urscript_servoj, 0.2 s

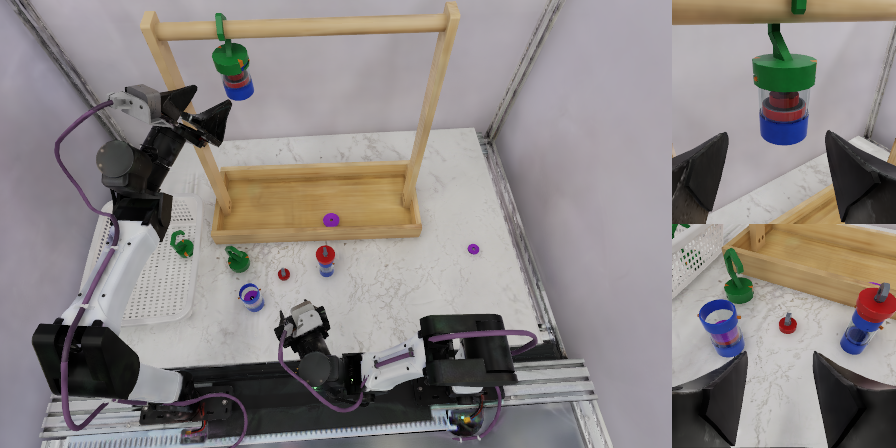R joints 87 97 35 53 66 6, 164 50 137, 92 38 -9, 38 -92 2, 53. L joints -7 87 78 35 25 -11, 464 174 470, 77 -51 38, -56 -83 1, 79. Camera -105 -36 965, 50 -2 -87, -6 -100 -1
servoj([1.5192, 1.6975, 0.6133, 0.9182, 1.1432, 0.1097]) # right
rq_move(97) # right
servoj([-0.1212, 1.5249, 1.3580, 0.6028, 0.4364, -0.1911]) # left
rq_move(22) # left

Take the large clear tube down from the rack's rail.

rq_move(95) # right
servoj([-0.1170, 1.5538, 1.3630, 0.6660, 0.4407, -0.2127]) # left
rq_move(19) # left
